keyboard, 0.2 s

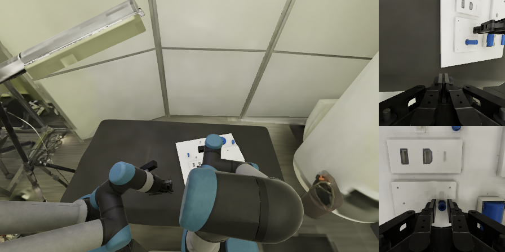R 117 915 465, 0 100 0, 97 0 23, 19. L -76 806 320, 52 85 13, 82 -53 20, 1. Camera 959, 1 75 66, 100 -2 0

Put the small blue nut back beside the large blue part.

R> x19 L> x1
